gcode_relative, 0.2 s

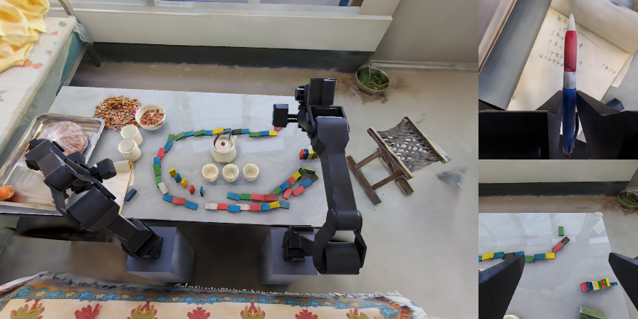R 349 -227 272, 76 0 -65, 0 -100 0, 86. L 183 429 67, 13 -4 -99, 47 -88 10, 11. Camera -149 -39 845, 50 -1 -87, 2 -100 2

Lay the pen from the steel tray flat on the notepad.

T1 G91 G1 X0.0 Y0.0 Z0.0 A0.0 B0.0 C0.0 S86.0
T2 G91 G1 X0.4 Y-0.4 Z-13.3 A0.0 B0.0 C0.0 S0.0
